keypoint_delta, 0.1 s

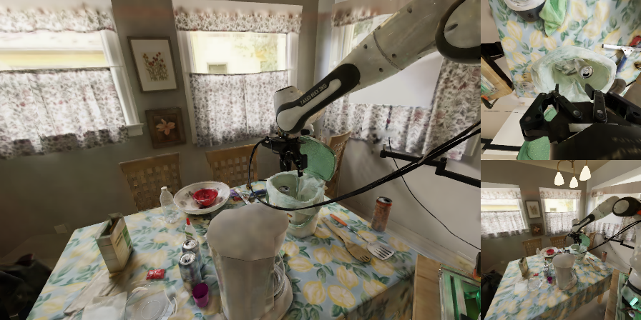R 205 365 757, 16 99 6, -48 2 87, 67. Camera 663, -2 36 93, 100 7 0

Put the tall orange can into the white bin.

R550502406501502501497498509
